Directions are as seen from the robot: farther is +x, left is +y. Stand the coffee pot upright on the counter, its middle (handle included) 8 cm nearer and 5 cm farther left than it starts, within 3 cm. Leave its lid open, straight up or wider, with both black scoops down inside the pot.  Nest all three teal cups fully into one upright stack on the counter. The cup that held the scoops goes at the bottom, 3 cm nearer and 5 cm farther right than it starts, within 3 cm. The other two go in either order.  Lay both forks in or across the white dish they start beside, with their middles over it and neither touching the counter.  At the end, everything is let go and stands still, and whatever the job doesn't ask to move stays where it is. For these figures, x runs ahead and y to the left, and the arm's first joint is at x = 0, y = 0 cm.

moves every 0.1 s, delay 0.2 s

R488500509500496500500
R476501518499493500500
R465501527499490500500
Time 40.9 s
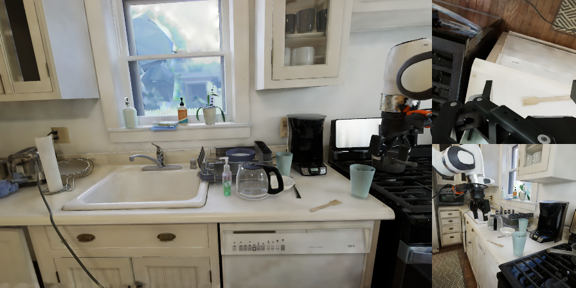C514 R635564406509599508403510477088e666464292

R470500525498491500500
R468501529498490501500
R465501531497489501500
R460500534497488501500
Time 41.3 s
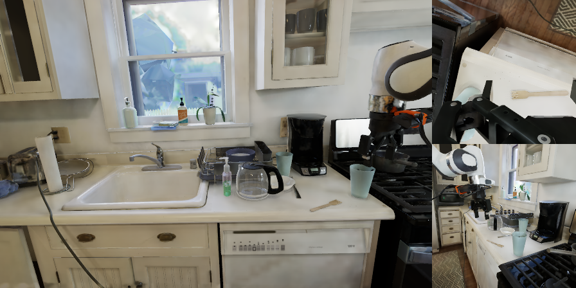C514 R627564411508599509405511470088e665461299

R467500528498491501500
R465501529498490501500
R463501530498489502500
R459501533497488502500
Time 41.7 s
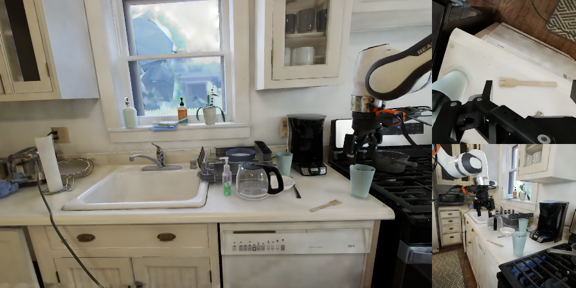C514 R619564418508599508409510461088e661458310

R467500527498491502500
R465501529498491502500
R463501531498490502500
R458501534498488502500
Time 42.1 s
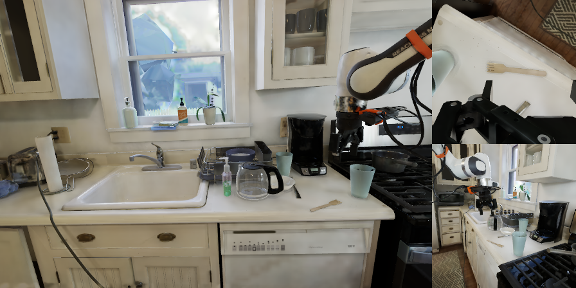C514 R610564425506600507413509452088e657457320

R466501527498490501500
R465502528498490501500
R463501529497489501500
R458500532497488502500
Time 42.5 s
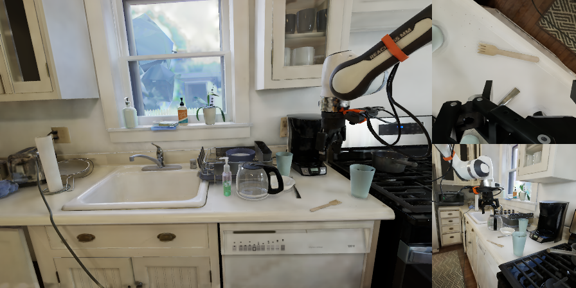C514 R601565433505600507418508444088e652457330

R467500526497491502500
R466501526497491501500
R465500527496490500500
R460499529496488500500
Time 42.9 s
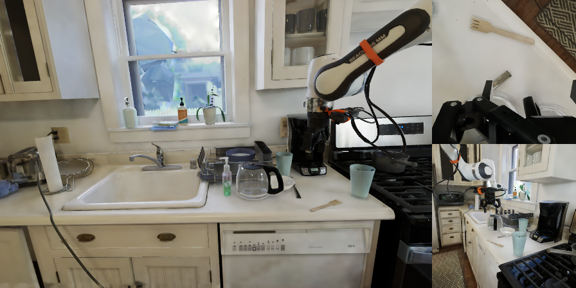C514 R591565441504600507424507436088e646459339

R468499523496491500500
R467500524496490501500
R465500525495489501500
R461499529495488501500
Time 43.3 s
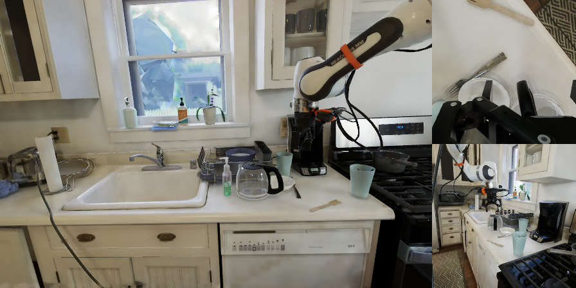C514 R582566448503600507430507429088e641461347

R468499523496491500500
R466500524496491500500
R464500525496489500500
R464499526496489500500
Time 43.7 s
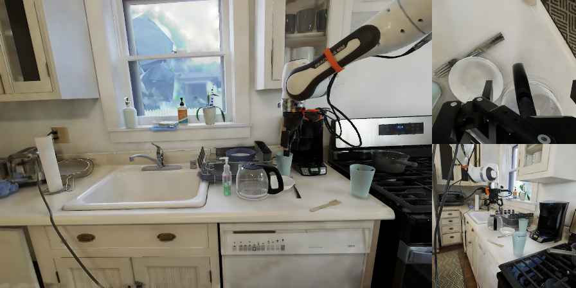C514 R573566455502600505437505422088e636466355

R463499528496489501500
R464500528496489501500
R467500526496490500500
R474500520496492500500
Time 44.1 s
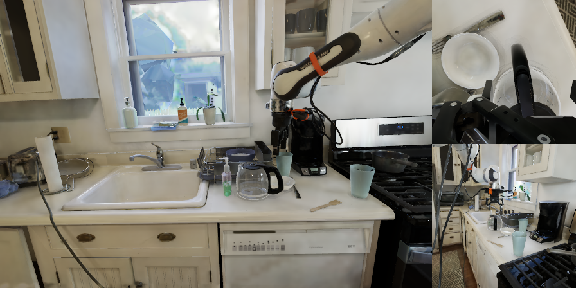C514 R564566462501600504445504416088e631471363

R478500517496493500500
R481499514497494500500
R483498513497495500500
R485497510498495500500
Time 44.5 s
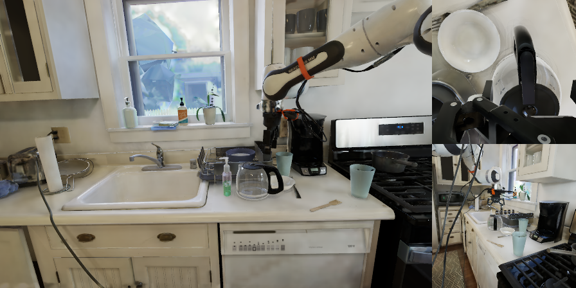C514 R557567467501600502451503413088e626477370

R487498509498496500500
R489498508498496500500
R490498508498496500500
R490498507498496500500
